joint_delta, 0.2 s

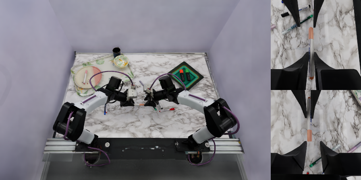R joints 32 89 49 -9 -46 -39, 248 -20 104, 0 86 -52, 100 -1 0, 34. L joints -27 85 47 -17 50 45, 238 58 103, -2 -85 -53, -100 0 3, 13. Camera -160 54 966, 50 -1 -87, 0 -100 1

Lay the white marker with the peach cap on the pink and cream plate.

R445419432514499529501 L566466504476513500487
